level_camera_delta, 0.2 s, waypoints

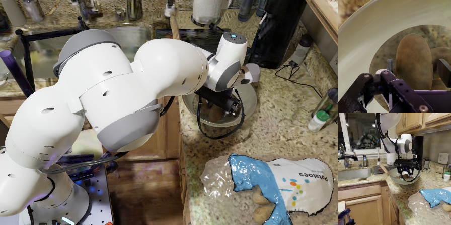R 190 795 609, 0 100 0, -79 0 61, 66. Camera 863, 0 80 60, 100 0 0

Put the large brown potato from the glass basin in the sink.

R500500500500500500459
